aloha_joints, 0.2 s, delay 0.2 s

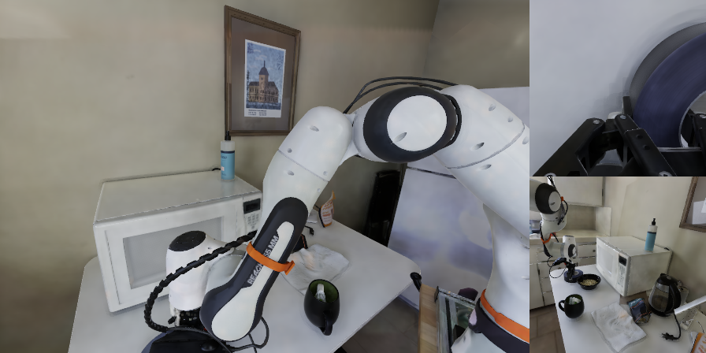R joints 22 50 10 -102 -17 150 89, 536 342 21, 0 0 -100, 73 68 0, 43. Camera 210 545 606, 57 -77 -29, -80 -60 4
[0.383, 0.870, 0.172, -1.779, -0.297, 2.626, 1.559, 0.48]

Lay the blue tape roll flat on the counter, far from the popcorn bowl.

[0.402, 0.842, 0.176, -1.802, -0.293, 2.619, 1.580, 0.03]
